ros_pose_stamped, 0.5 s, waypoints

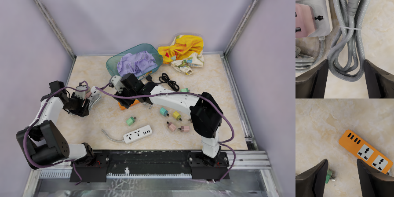R 286 130 139, 31 67 -68, 91 -42 -1, 51. L 254 373 78, 39 -21 -90, -45 -89 1, 57. Camera -112 -22 857, 49 3 -87, 0 -100 -3
right_pose: {position: {x: 0.2858, y: 0.1301, z: 0.1395}, orientation: {x: -0.774, y: -0.492, z: -0.335, w: 0.217}}
right_gripper: {position: 0.0505}
left_pose: {position: {x: 0.2543, y: 0.3726, z: 0.0784}, orientation: {x: 0.947, y: -0.225, z: 0.222, w: 0.057}}
left_gripper: {position: 0.0567}

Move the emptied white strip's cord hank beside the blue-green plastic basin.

right_pose: {position: {x: 0.2856, y: 0.1303, z: 0.1397}, orientation: {x: -0.774, y: -0.492, z: -0.335, w: 0.217}}
right_gripper: {position: 0.0511}
left_pose: {position: {x: 0.3886, y: 0.3073, z: 0.0807}, orientation: {x: 0.961, y: 0.024, z: 0.275, w: -0.003}}
left_gripper: {position: 0.0164}
